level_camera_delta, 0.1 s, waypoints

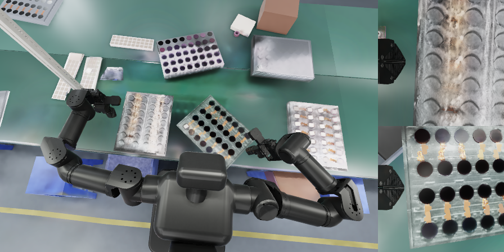R 360 1070 198, -18 97 13, 77 6 63, 0. L -457 1076 420, 3 100 0, -6 0 -100, 0. Camera 1177, 1 95 31, 100 -1 0

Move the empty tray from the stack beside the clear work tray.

R490517525502513514500 L500500500500500500500
